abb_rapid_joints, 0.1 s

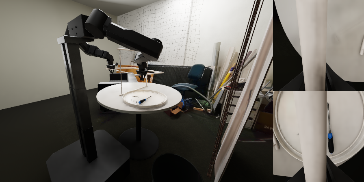R joints -54 47 83 -109 -83 -60 60, 384 -239 201, 9 2 -100, -2 -100 -3, 20. L joints 65 -48 -93 113 92 66 -55, 377 232 226, 9 2 -100, 0 -100 -2, 24. Camera -384 -854 409, 71 63 -31, 67 -75 0
T_ROB_R: MoveAbsJ [-54.0,47.4,82.5,-108.6,-83.2,-60.3,59.9], vmax, fine, tool0;
T_ROB_R: g_MoveTo 20.2;
T_ROB_L: MoveAbsJ [64.6,-47.8,-93.0,113.5,92.5,66.3,-55.3], vmax, fine, tool0;
T_ROB_L: g_MoveTo 24.0;

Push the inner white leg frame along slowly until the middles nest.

T_ROB_R: MoveAbsJ [-54.2,47.3,86.1,-109.3,-81.9,-62.3,62.0], vmax, fine, tool0;
T_ROB_R: g_MoveTo 19.4;
T_ROB_L: MoveAbsJ [59.6,-47.8,-93.3,110.0,93.3,64.4,-53.2], vmax, fine, tool0;
T_ROB_L: g_MoveTo 24.1;
